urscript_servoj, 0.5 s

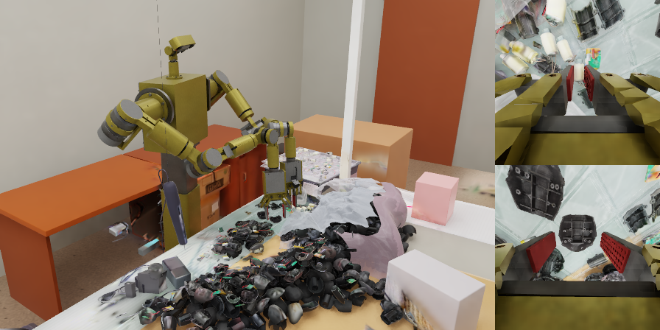R joints -44 114 -158 55 27 -97 128, 481 -58 27, 9 -8 -99, 87 50 4, 66. L joints -133 -102 150 -68 -29 92 -15, 516 88 25, 9 -10 -99, -72 -70 1, 15. Camera 941 -1679 874, -32 88 -34, 94 34 0
servoj([-0.7747, 1.9862, -2.7543, 0.9673, 0.4775, -1.6855, 2.2357]) # right
rq_move(53) # right
servoj([-2.3226, -1.7864, 2.6110, -1.1823, -0.5148, 1.6120, -0.2650]) # left
rq_move(208) # left

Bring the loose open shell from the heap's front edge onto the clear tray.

servoj([-0.5791, 1.9576, -2.5692, 0.8099, 0.5165, -1.6284, 2.2057]) # right
rq_move(47) # right
servoj([-2.3538, -1.7976, 2.6009, -1.2157, -0.5345, 1.6663, -0.2795]) # left
rq_move(226) # left
